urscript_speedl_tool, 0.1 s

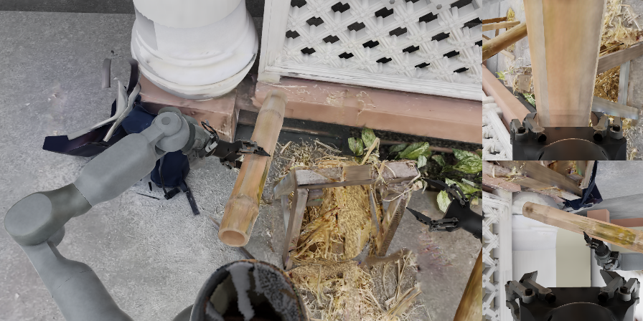R 449 890 377, -81 10 58, -58 1 -81, 96. L 64 995 521, 78 62 6, -62 78 -10, 76. Camera 1551, 1 89 46, 100 -1 0

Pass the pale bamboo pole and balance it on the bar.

speedl(in_tool([0.000, 0.000, 0.000, 0.00, 0.00, 0.00]), a=5) # right
rq_move(0) # right
speedl(in_tool([0.038, -0.171, 0.171, -0.47, -0.44, 0.46]), a=5) # left
rq_move(163) # left
